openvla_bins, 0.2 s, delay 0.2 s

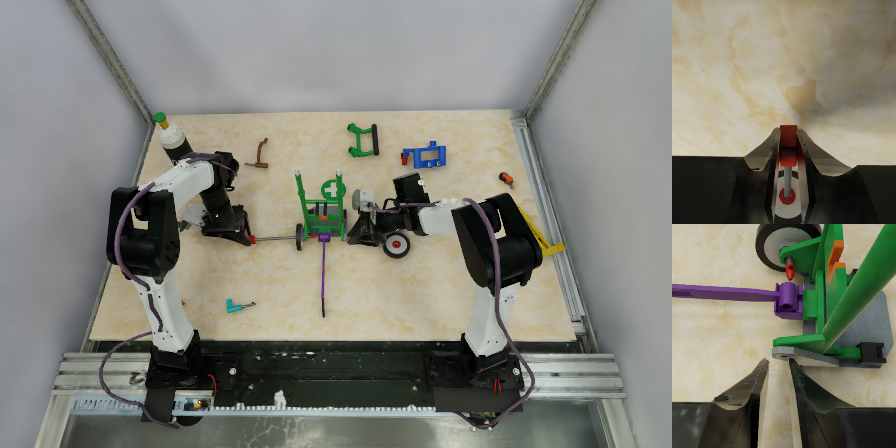R 37 32 1016, -92 21 33, -2 -87 50, 15. L -231 42 1040, 4 66 75, -1 -75 66, 14. Camera 946, -4 -49 -87

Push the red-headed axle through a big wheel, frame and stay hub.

128 128 128 128 128 128 42 128 128 128 128 128 129 0
